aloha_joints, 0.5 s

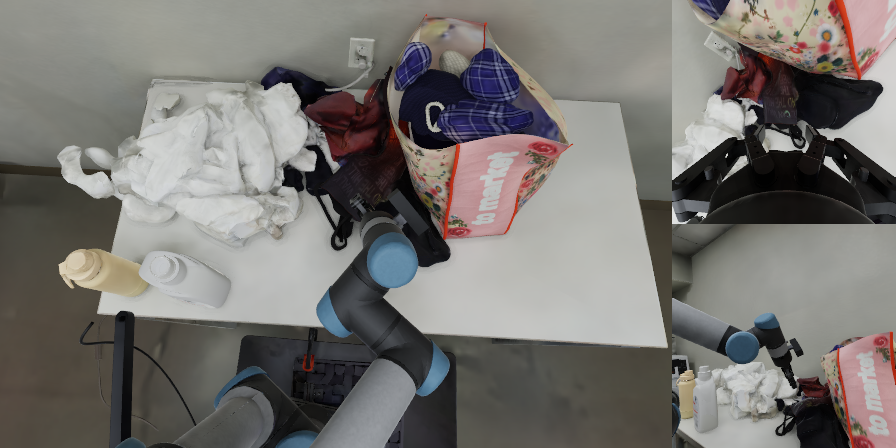R joints -213 -99 128 -143 -67 12, 512 -55 245, 53 12 -84, -51 -75 -43, 64. Camera 236 -24 1046, 29 5 -96, 18 -98 0
[-3.709, -1.731, 2.232, -2.496, -1.174, 0.201, 0.75]

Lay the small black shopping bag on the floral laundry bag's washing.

[-3.731, -1.438, 2.193, -2.776, -1.108, 0.134, 0.75]
